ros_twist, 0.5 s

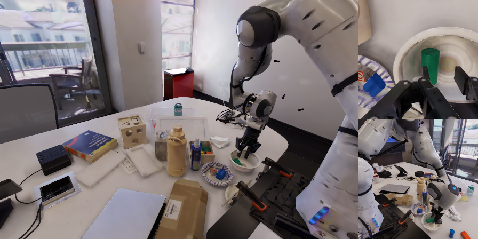R 353 -202 61, 2 33 -94, -56 -78 -29, 40. Camera 50 533 655, 65 -60 -47, -67 -74 2

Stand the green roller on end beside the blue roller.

twist: {linear: {x: -0.001, y: 0.000, z: 0.000}, angular: {x: 0.00, y: 0.00, z: 0.00}}
gripper: {position: 0.040}
